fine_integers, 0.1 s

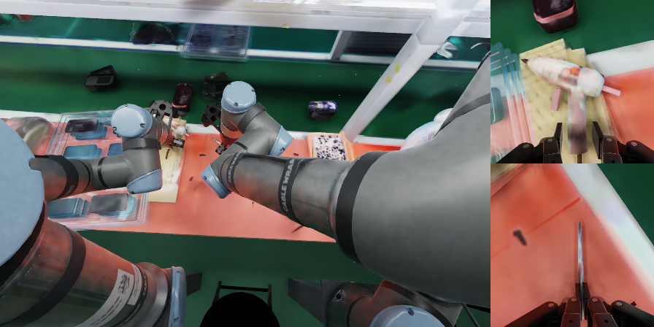R 481 67 14, 12 16 -98, 82 -57 0, 5. L 489 280 34, 39 12 -91, -18 -96 -21, 38. Camera 110 -25 673, 43 4 -90, 6 -100 -2
48084,6684,1442,-26938,-14002,-2738,534,48852,27983,3385,-28988,3208,-5673,3815

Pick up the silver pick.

47985,6703,1642,-26950,-13981,-2726,0,48744,27947,3549,-28991,3209,-5667,3786
